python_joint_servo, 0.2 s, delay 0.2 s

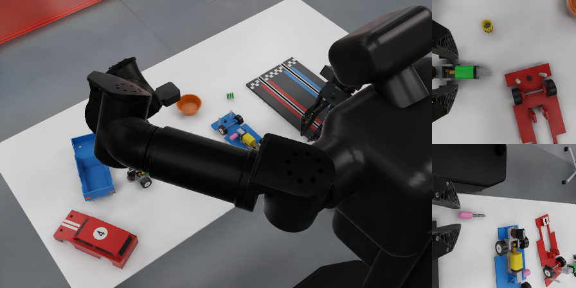R joints -70 -70 111 -102 -35 -4 35, 328 -181 35, 0 68 -73, 100 1 0, 23. L joints -101 35 -130 -84 42 32 -44, 508 235 64, 0 -7 -100, -100 0 0, 39. Camera -280 566 1170, 51 -36 -78, -59 -81 -1
right.servo_j([-1.220, -1.230, 1.935, -1.786, -0.603, -0.074, 0.605])
right.gripper.move(0.023)
left.servo_j([-1.766, 0.618, -2.265, -1.463, 0.727, 0.554, -0.776])
left.gripper.move(0.039)

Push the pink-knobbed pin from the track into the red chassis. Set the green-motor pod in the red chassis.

right.servo_j([-1.184, -1.155, 1.943, -1.755, -0.606, -0.062, 0.548])
right.gripper.move(0.022)
left.servo_j([-1.680, 0.582, -2.257, -1.394, 0.732, 0.541, -0.727])
